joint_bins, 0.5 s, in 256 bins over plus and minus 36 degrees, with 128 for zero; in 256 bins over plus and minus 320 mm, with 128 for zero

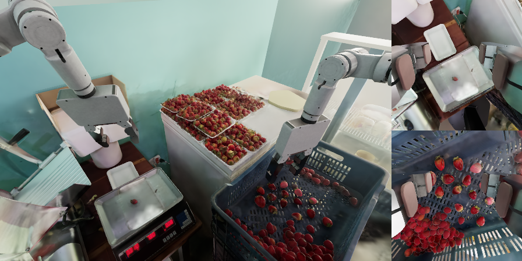R joints 20 70 -31 -60 118 79 13, 549 -347 254, 3 0 -100, 30 -95 1, 101. L joints -19 65 -6 -78 95 -96 118, 603 299 393, 37 5 -93, 14 -99 1, 102. Torso joints 362. Base. Camera 60 0 874, 78 1 -62, 1 -100 -1

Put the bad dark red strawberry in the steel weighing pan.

115 113 103 142 130 121 119 255 128 128 128 128 128 128 128 250 128 128 128 128
